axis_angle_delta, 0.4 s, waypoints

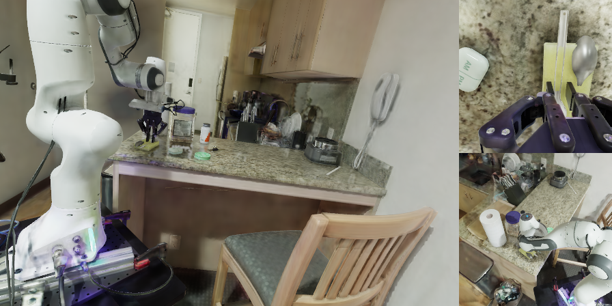R 387 283 36, 0 0 -100, -57 82 0, 20. Camera -200 -662 349, 74 60 -29, 66 -74 16

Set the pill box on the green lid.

position: 1.7 -3.3 3.8; rotation: -0.03 0.00 -1.00 9.1; gripper: 6.3
